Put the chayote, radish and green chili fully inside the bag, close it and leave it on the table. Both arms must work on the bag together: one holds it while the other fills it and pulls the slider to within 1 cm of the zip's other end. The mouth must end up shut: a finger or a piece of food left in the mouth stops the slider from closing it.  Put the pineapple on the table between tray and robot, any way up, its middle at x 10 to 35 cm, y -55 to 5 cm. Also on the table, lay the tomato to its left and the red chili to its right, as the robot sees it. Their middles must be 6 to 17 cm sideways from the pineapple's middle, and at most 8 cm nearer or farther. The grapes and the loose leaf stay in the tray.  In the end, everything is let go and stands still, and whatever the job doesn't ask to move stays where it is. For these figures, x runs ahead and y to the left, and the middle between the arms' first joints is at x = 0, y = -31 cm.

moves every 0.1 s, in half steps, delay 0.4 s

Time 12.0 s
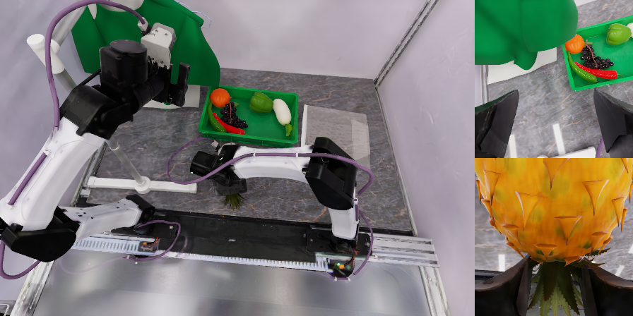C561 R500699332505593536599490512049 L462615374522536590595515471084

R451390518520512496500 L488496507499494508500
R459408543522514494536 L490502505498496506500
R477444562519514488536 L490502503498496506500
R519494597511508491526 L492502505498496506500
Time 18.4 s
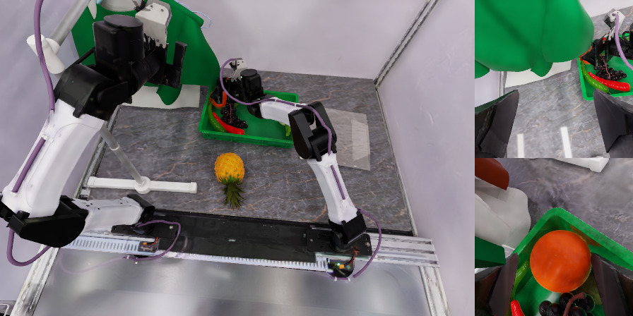C561 R486691435435532570576534555084 L459606378514534593596520478084

R500546496494502498500
R500546496494500498500
R500546496494500498500
R500542496
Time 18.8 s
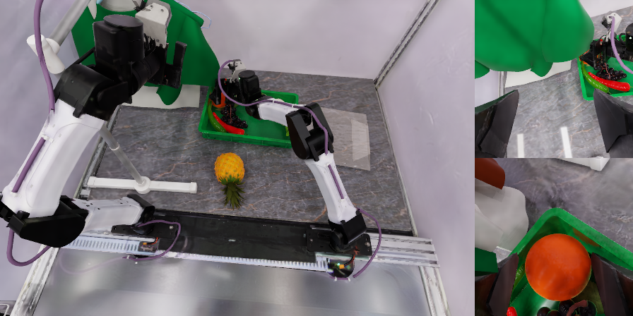C561 R485693436436532570577534555084 L459606378514534593596520478084

R498528498
R500506500
R500490504
R500488504
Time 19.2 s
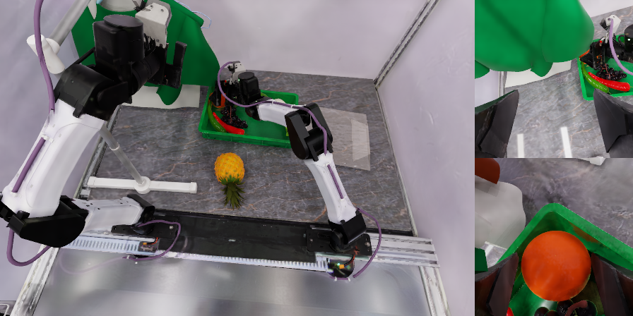C561 R485697435436534569577534554084 L459606378514534593596520478084

R500488504
R500490502
R502490502
R502492502
